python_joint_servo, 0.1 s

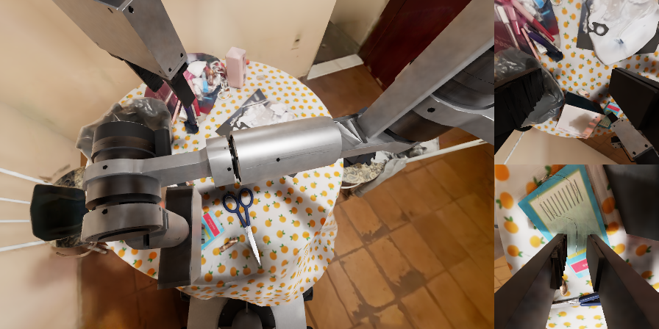R joints 44 111 3 -57 89 89 8, 383 116 36, -1 7 -100, 99 10 0, 22. L joints -73 61 -3 -89 -108 102 -58, 635 146 235, 15 -9 -99, -51 -86 0, 71. Base. Head 0 66. Camera 373 0 472, 41 0 -91, 0 -100 0
right.servo_j([0.766, 1.938, 0.054, -1.002, 1.545, 1.558, 0.145])
right.gripper.move(0.022)
left.servo_j([-1.272, 1.065, -0.054, -1.561, -1.887, 1.784, -1.016])
left.gripper.move(0.071)
base.move(0.000, 0.000, 0.000)
head.move(-0.001, 1.150)

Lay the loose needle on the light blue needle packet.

right.servo_j([0.780, 1.936, 0.065, -1.002, 1.553, 1.570, 0.145])
left.gripper.move(0.072)
head.move(-0.001, 1.153)
